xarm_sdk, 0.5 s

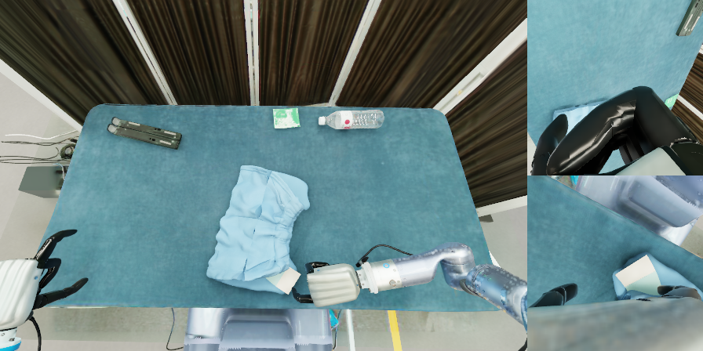R 242 -133 100, -2 17 -99, -44 88 16, 90, tips -22 73 137, -30 151 139, -33 76 90, -45 76 72, -61 78 61. L 275 373 244, 49 -38 -78, 86 7 51, 97, tips -2 70 138, 10 155 138, 18 75 89, 32 78 73, 50 79 67. Camera 272 -7 751, 36 1 -93, 2 -100 0
right.set_servo_cartesian([241.7, -132.5, 100.2, 170.8, 3.0, -153.9])
right.set_gripper_position(781)
right.move_thumb(-22.1, 73.4, 137.1)
right.move_index(-30.1, 151.1, 139.1)
right.move_middle(-33.1, 75.9, 90.3)
right.move_ring(-44.9, 76.1, 71.8)
right.move_little(-60.6, 77.8, 61.5)
left.set_servo_cartesian([275.0, 373.0, 244.0, 147.1, 21.0, 81.5])
left.set_gripper_position(850)
left.move_thumb(-2.1, 70.3, 138.5)
left.move_index(9.7, 155.5, 138.3)
left.move_middle(17.8, 75.3, 89.2)
left.move_ring(32.3, 77.7, 73.4)
left.move_little(50.4, 78.7, 67.1)

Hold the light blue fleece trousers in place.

right.set_servo_cartesian([234.0, -101.2, 64.9, 177.4, 1.2, -140.1])
right.set_gripper_position(754)
